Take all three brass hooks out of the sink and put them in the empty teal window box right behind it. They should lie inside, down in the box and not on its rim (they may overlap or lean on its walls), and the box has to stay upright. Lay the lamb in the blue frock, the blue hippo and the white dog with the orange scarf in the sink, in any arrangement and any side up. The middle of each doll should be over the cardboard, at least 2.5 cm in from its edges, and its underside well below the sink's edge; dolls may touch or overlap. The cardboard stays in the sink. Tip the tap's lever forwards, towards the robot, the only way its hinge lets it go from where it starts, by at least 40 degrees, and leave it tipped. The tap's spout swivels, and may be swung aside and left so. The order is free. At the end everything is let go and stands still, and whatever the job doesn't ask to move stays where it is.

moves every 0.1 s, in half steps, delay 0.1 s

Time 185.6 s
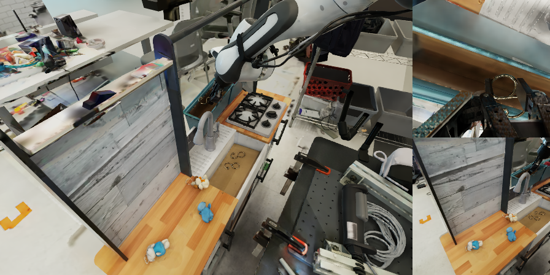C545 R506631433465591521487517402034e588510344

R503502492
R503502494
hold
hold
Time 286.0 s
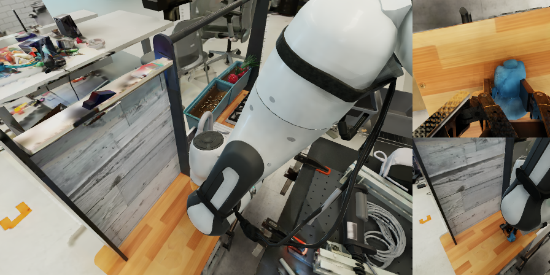C545 R501670328499600500436499424036e555511296

R510506500500502498464
R510506500500502498464
R510506500
R508506499
R506506499
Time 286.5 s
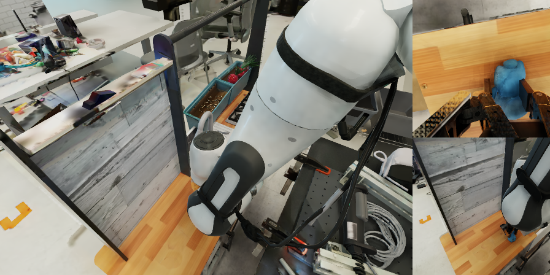C545 R502670328499600500435500424036e555511296

R504506499
R511470508
R515436519498500498490
R528436541499500496490
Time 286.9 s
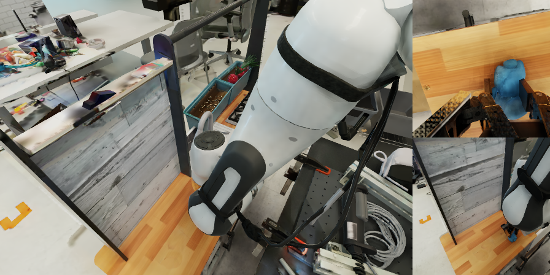C545 R504669329500600500435501424034e556509296

R533444560496500497467
R538460569496498497474
R541480577494494497483
R540490581494494497491
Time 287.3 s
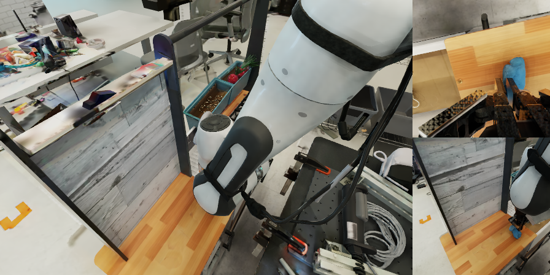C545 R511664338504600499433502426005e558505299

R536496582494492499495
R533498584496492499500
R531500586496492499500
R527502585496492499500
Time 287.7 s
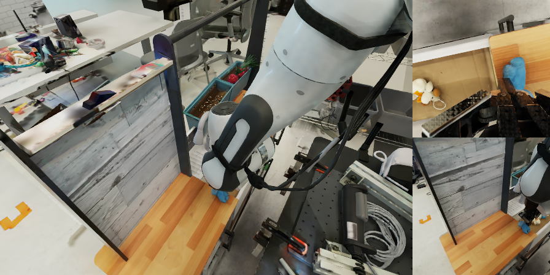C545 R520665350507600497432502426003e561505307

R523514587496492499498
R521528588496492499498
R517536584498492500498
R507560570498492500498
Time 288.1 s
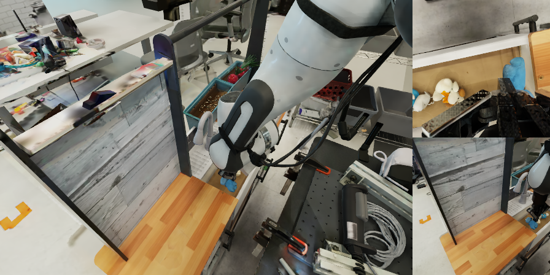C545 R528666361509599495432502426003e562508313

R497580556500492502498
R485580542500492502498
R477584529501492504498
R468580521501492506498
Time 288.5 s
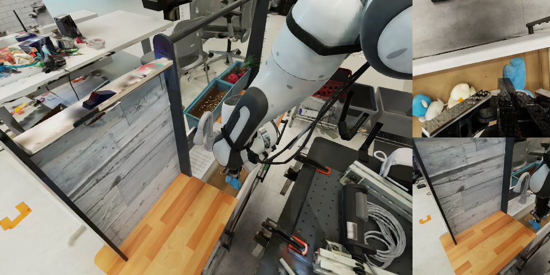C545 R532676366512599494432504426003e562516318

R465572519501492506498
R464556523503492509498
R464546525503494509498
R466540525503494509498
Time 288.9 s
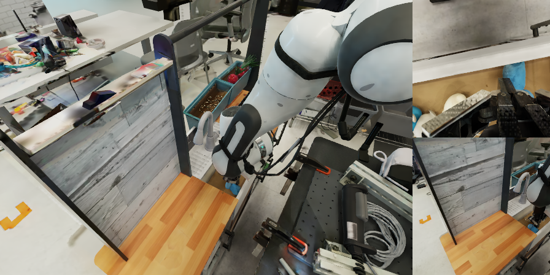C545 R532685365513599493433504426003e561523319

R466536525502494510498
R466530523502494510498
R468530521503494509498
R473534518503494509498
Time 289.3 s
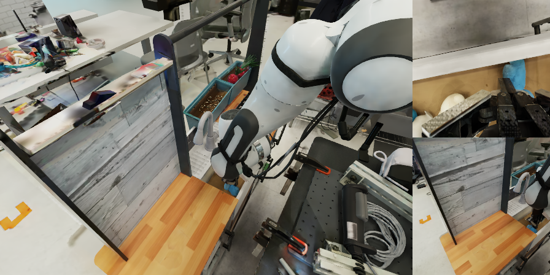C545 R531687366512599493433503426003e560526320

R475538516503494509498
R477544515503494509498
R477544515503494507498
R480542513503494507498
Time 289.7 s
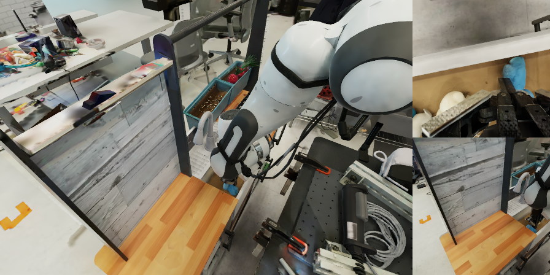C545 R530687367512599494433503426003e561527320

R480542513503494507498
R482542511501494506498
R482542511501494506498
R484542512501494506498
R484542510501494506498
R484540510501494506498
R484540510501494506498
R484540510501494506498
R484540510501494506498
R484540510501494506498
R484540510501494506498
R484540510501494506498
R500500500500500500498
hold
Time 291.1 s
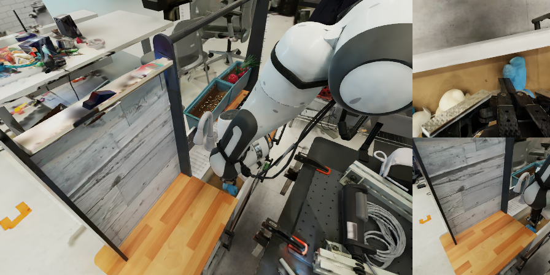C545 R530687367512599494433503426003e561526320

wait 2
R498472502
R493442503
R493402505503498507498
R489368506504498511498
R484344510508496515498
R484332514509494518498
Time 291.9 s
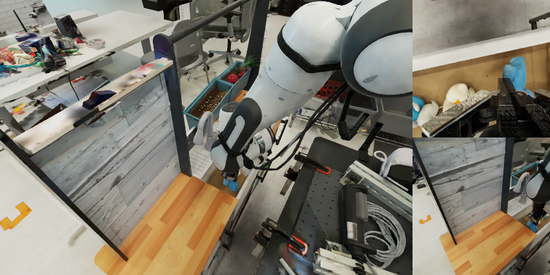C545 R530676368510599494432502427003e563516319

R483330516509492518498
R485334518509490518498
R490378515508490513498
R495422509507492509498
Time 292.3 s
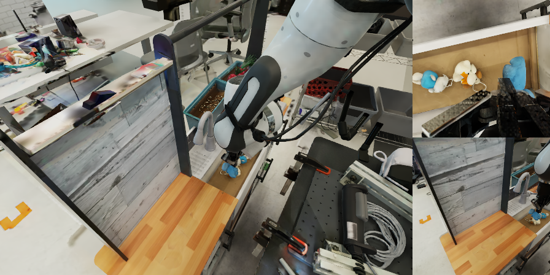C545 R527654370503600497432500426003e568500317

R497460506505492507498
R495482505505492505498
R490490511505492505498
R486488514507492505498
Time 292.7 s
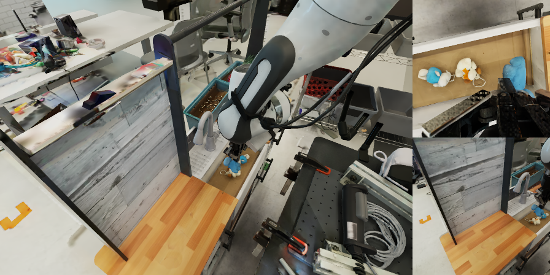C545 R529651369502600497433499426003e571495316

R484488512505494505498
R487490506504496503498
R491492503
R496496501
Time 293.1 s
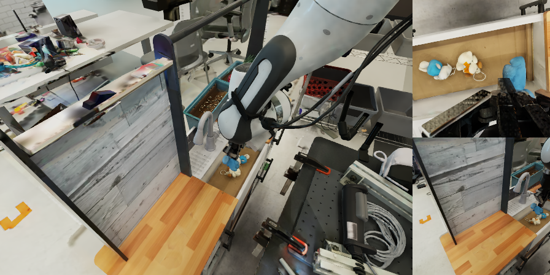C545 R527650370500600500435500424003e571495315

hold
hold
hold
R502502500500500500540
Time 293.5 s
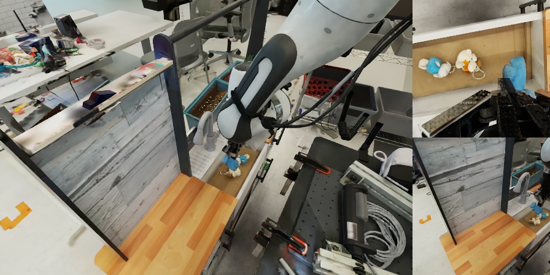C545 R527649370500600500435500424003e571494315

R502502500500500500540
R502502500500500500540
R500502500500500500540
R500502500500500500540
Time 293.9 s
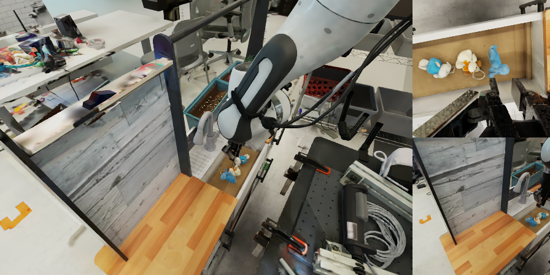C545 R527649370500600500435500424032e571494315

R500502500500500500540
R500502500500500500540
R500502500500500500540
R500502500500500500531
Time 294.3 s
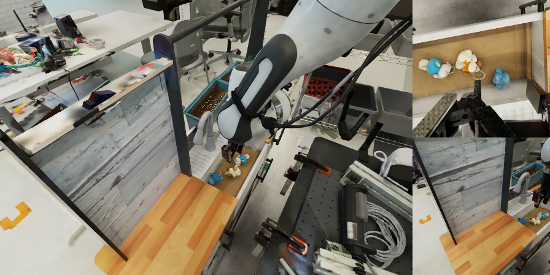C545 R527649370500600500435500424066e571494315

R500502500500500500523
R500500500500500500514
R500500500500500500506
hold
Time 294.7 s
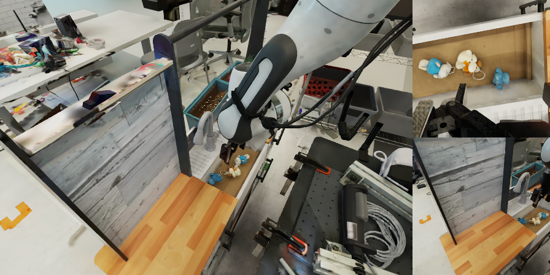C545 R527649370500600500435500424089e571494315

R500500500
R489528506502494510468
R478556511503488519468
R474580514505486523471
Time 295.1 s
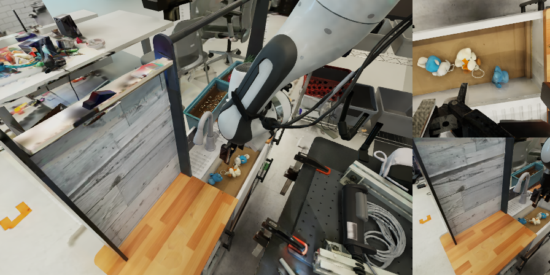C545 R525651370496600502438499422076e572496318

R475598520504486525480
R470606526504484527489
R463604529504486527500
R461606528505488523500
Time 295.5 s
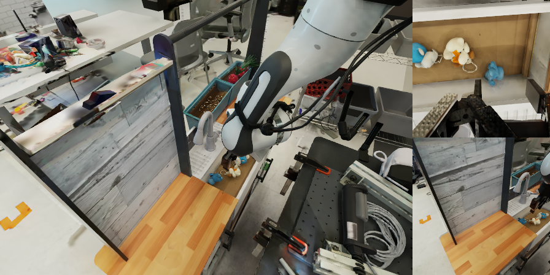C545 R523663371484599503446494416056e575505329

R459608528505492519500
R462594522504494515500
R463592518502496510500
R467586515501498506500
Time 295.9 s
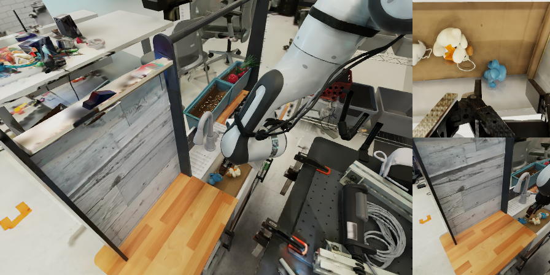C545 R519675373476597504451492413056e577518338

R471580516
R477562515
R480556513
R482550511
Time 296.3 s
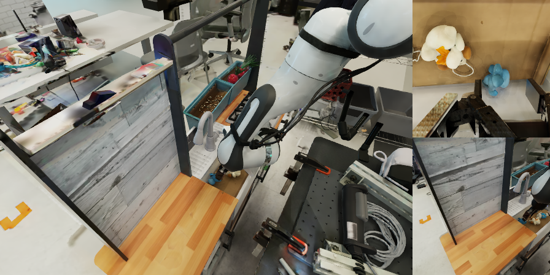C545 R516683375475597504451491413056e576527340

R484548510
R487544506
R489542504
R489540504
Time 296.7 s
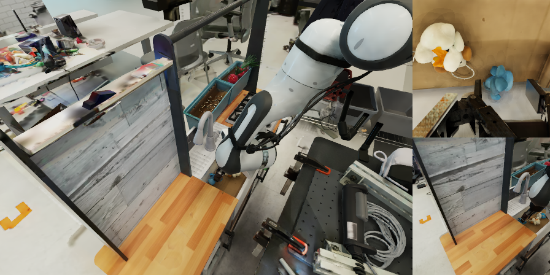C545 R515687375474597504451491413056e576531340

R489538504
R491538505
R493536505
R495532503
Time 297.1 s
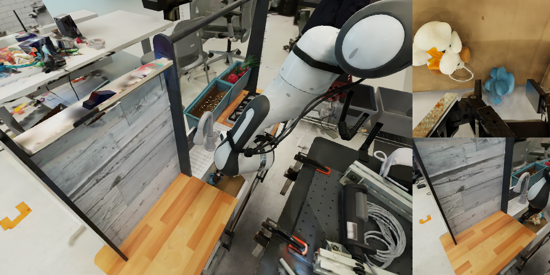C545 R514689375474596504451491413056e575534340

R497526504
R499522504
R499520504
R500518502
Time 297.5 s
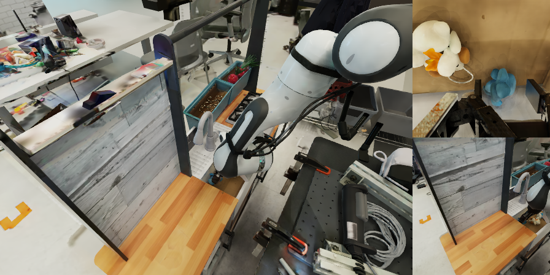C545 R513691376474596505451491413056e575536339

R502514500
R500508498
hold
hold
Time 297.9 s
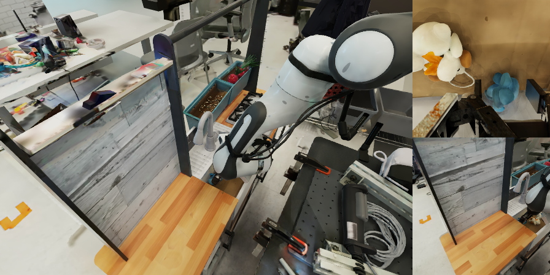C545 R513693376474597505452491413056e574538339

hold
hold
hold
hold
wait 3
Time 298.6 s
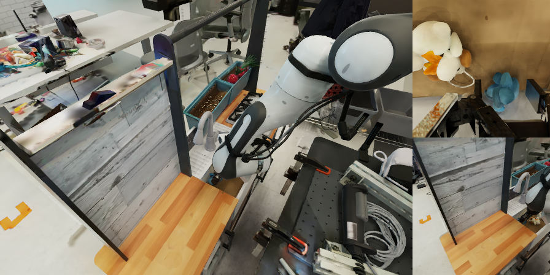C545 R513693376475597504451491413056e574538339

hold
R502498498500500500460
R502498498500500500460
R502498498500500500460
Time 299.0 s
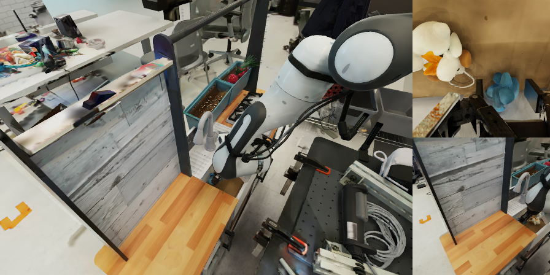C545 R513693376475597504451491413044e574538339

R502498498500500500460
R502498498500500500465
R502496498500500500475
R502496500500500500484
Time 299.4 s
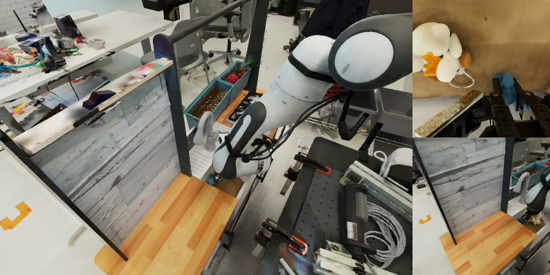C545 R513693376475597504451491413013e574538339

R500496500500500500488
R500496500500500500488
R500496500500500500488
hold
hold
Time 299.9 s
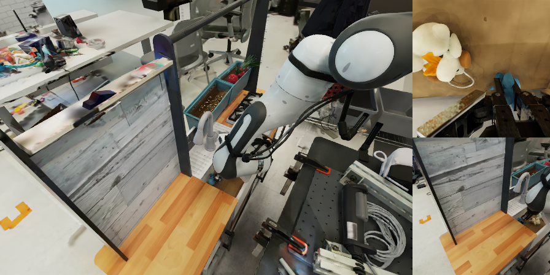C545 R513693376475597504451491413013e574537339

hold
hold
R509486497
R517472493
R528470488
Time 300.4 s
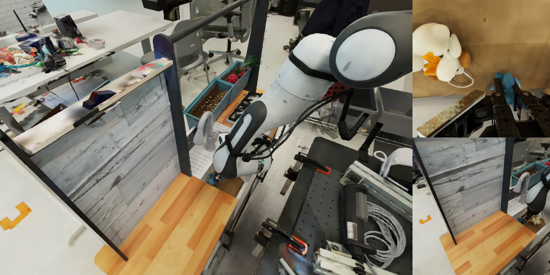C545 R514692375475597504451491413013e575536339

R533474485
R533482483
R529488484
R518492489
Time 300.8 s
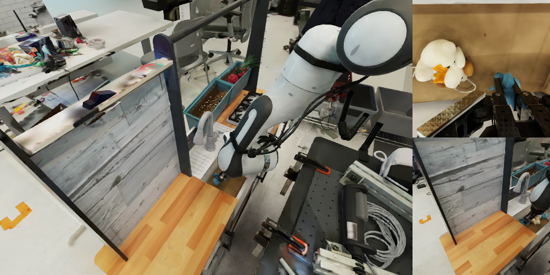C545 R519689373476597504450491414013e576532340

R511498492504496503490
R507502495504496503490
R505506495504496503490
R505510497503496505490
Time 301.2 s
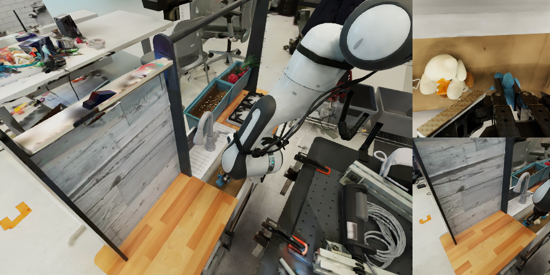C545 R522689371477597503449491415013e577531341

R502510498505496505490
R500508502505494505490
R495508503505494505490
R493508503503494505490
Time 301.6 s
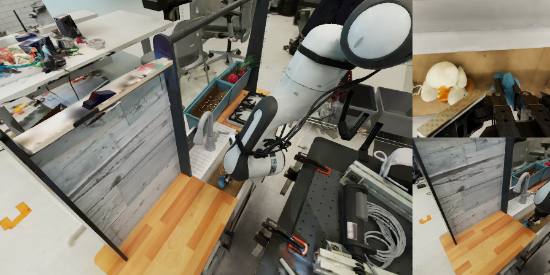C545 R524690371477597504449491415013e578531342

R491508505503494505490
R491508505503494505490
R493508505503496505490
R495510503
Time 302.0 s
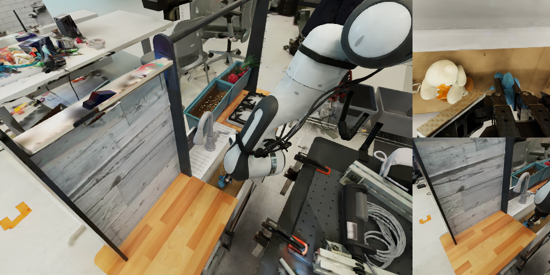C545 R523689371475597504451491414013e579532342

R495510503
R495506503
R493504503
R493500503
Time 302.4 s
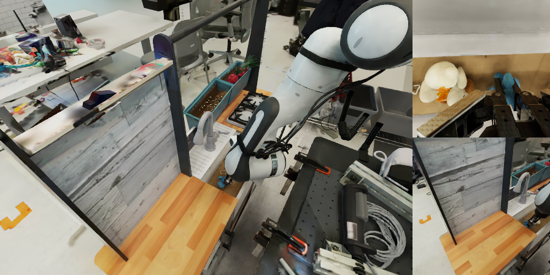C545 R523691371475597504451491413013e580533343

R496500501
hold
hold
hold
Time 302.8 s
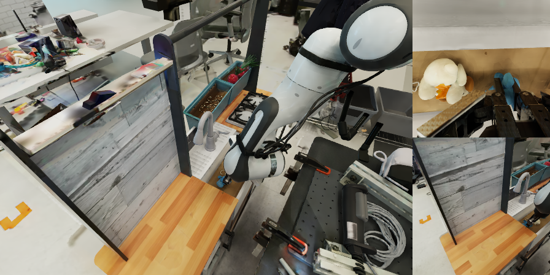C545 R522691371474597504451491413013e580533343

hold
R502500500500500498540
R502500500500500498540
R500500500500500498540
R502500500500500498533
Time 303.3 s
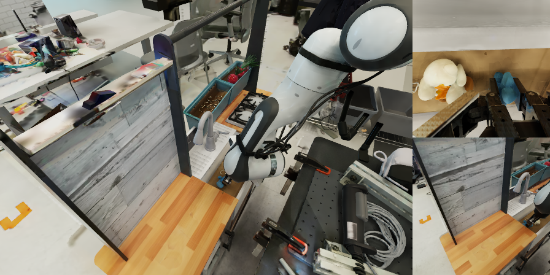C545 R522691371474597504451491413032e579533343

R502500500500500498525
R504500501500500498516
R504500501500502500508
R502498500
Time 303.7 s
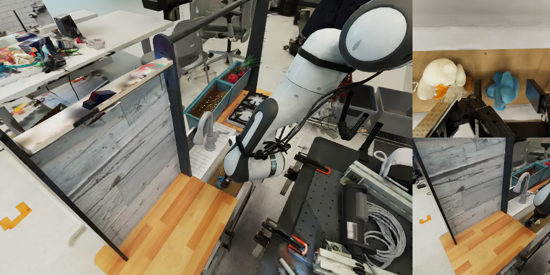C545 R522691371475597505452492413057e579533343

hold
hold
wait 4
R504490501
R506480499
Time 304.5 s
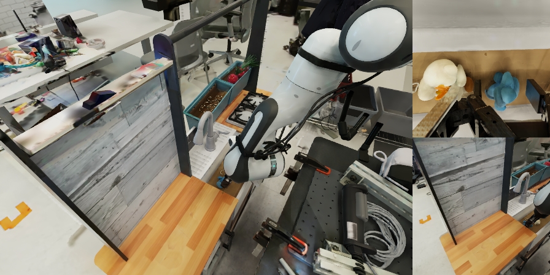C545 R522691371475597505451492413057e579533343

R513444496499502494500
R518408489496504489500
R523374485495506483500
R525352480492506476500
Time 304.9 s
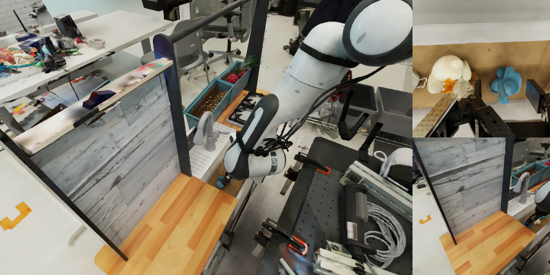C545 R524684373477597506448493415057e577525339

R524340477490506472500
R524338477490508470500
R524338477491510468500
R524344475491510468500
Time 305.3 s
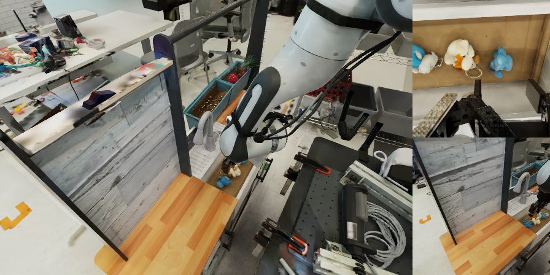C545 R524663373490599503445497417057e572507327

R524390477492508476500
R524434477494504485500
R527474482495500491500
R530496487495500491500
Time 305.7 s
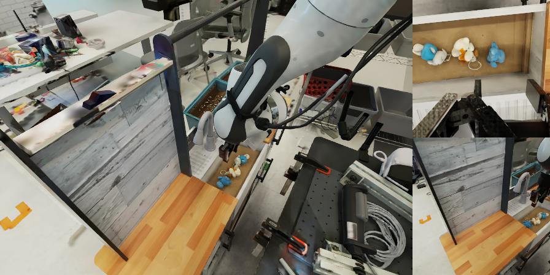C545 R524649372497600502441500419057e570496315

R526500490495498493500
R516498490497498493500
R507496493
R503494494
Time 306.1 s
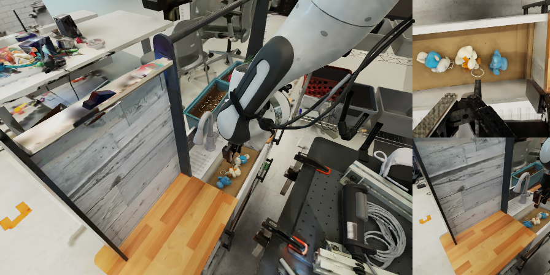C545 R527650371500600501441500419057e570495315

R501492496
R499492496
R500494498
hold
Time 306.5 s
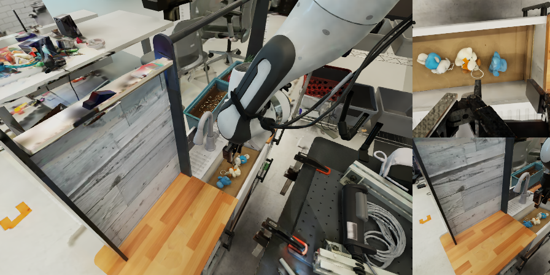C545 R527649370500600500442500419057e570494315

hold
hold
hold
hold
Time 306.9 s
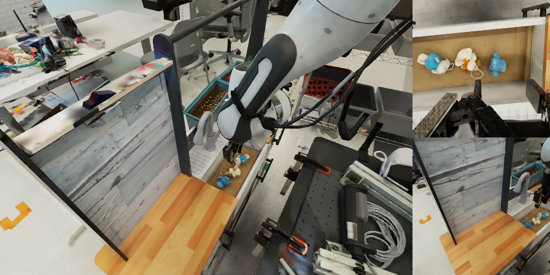C545 R527649370500600500442500419057e571494315

hold
hold
hold
hold
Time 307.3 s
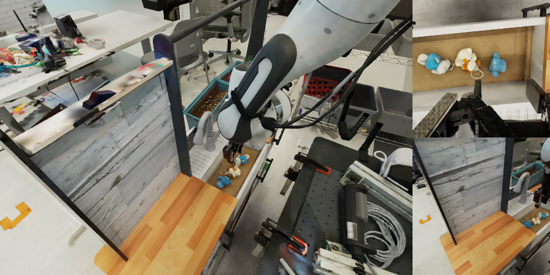C545 R527649370500600500442500419057e571494315

hold
hold
hold
hold
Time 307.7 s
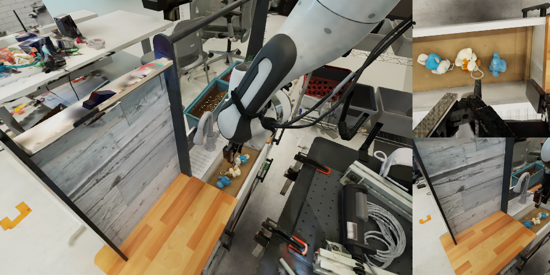C545 R527649370500600500442500419057e571494315

hold
hold
hold
hold
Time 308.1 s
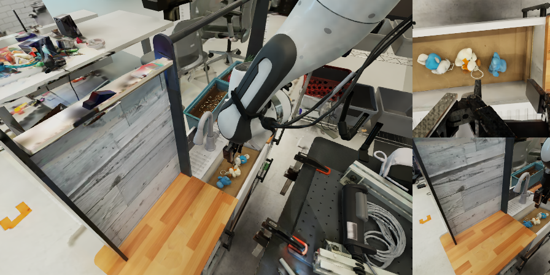C545 R527649370500600500442500419057e571494315

done
